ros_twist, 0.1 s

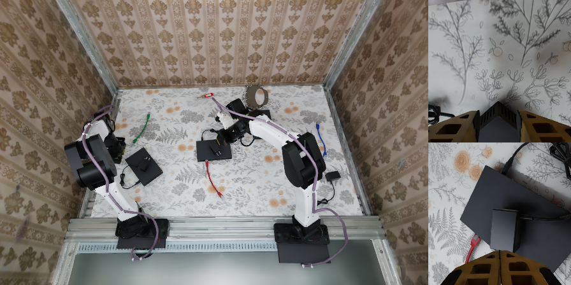R 353 9 102, 7 55 -83, 60 -69 -41, 0. L 292 453 48, -1 6 -100, 100 -6 -1, 31. Camera -161 -9 975, 50 5 -86, 4 -100 -3

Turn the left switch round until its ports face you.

right_twist: {linear: {x: 0.000, y: 0.000, z: 0.000}, angular: {x: 0.00, y: 0.00, z: 0.00}}
right_gripper: {position: 0.000}
left_twist: {linear: {x: 0.008, y: -0.012, z: -0.052}, angular: {x: 0.00, y: 0.03, z: -0.02}}
left_gripper: {position: 0.030}
